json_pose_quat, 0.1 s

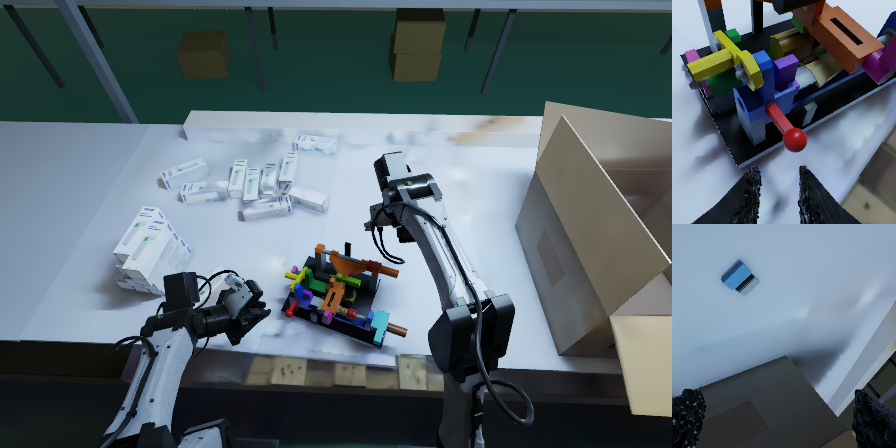R 474 -178 239, 47 -40 -79, 87 9 48, 74. L 272 175 149, 48 -67 -57, -78 -62 7, 22. Camera -53 -8 872, 62 3 -78, 4 -100 -1
{"right": {"position": [0.474, -0.178, 0.239], "rotation": [0.326, 0.674, 0.662, 0.030], "gripper": 0.074}, "left": {"position": [0.272, 0.175, 0.149], "rotation": [0.230, 0.805, -0.368, 0.404], "gripper": 0.022}}

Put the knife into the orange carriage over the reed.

{"right": {"position": [0.487, -0.190, 0.200], "rotation": [0.285, 0.610, 0.739, -0.028], "gripper": 0.075}}
